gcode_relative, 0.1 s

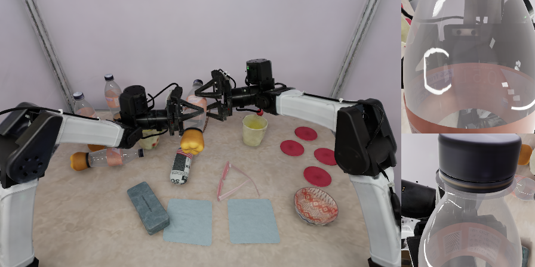R 445 4 251, -3 99 -14, 38 -12 -92, 95. L 400 12 230, 10 -99 -1, -36 -4 93, 60. Camera -170 3 654, 76 0 -65, 0 -100 0

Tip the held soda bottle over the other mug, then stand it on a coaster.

T2 G91 G1 X-4.0 Y-3.5 Z2.8 A-0.3 B-0.3 C-1.0 S33.7
